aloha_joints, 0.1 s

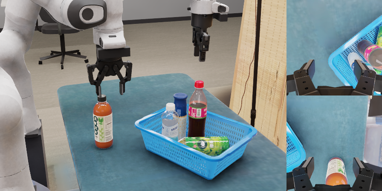R joints 12 -34 17 -155 11 122 63, 308 -76 254, 0 0 -100, -100 -5 0, 60. L joints -14 25 0 -83 0 107 -53, 664 85 299, -1 0 -100, -10 -99 0, 60. Camera 153 -1136 684, 22 90 -38, 97 -24 0
[-0.243, 0.429, -0.004, -1.449, 0.004, 1.874, -0.930, 0.71, 0.209, -0.588, 0.299, -2.713, 0.193, 2.132, 1.095, 0.70]

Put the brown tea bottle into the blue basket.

[-0.207, 0.449, 0.010, -1.423, -0.007, 1.870, -0.878, 0.71, 0.232, -0.528, 0.355, -2.686, 0.218, 2.169, 1.159, 0.71]
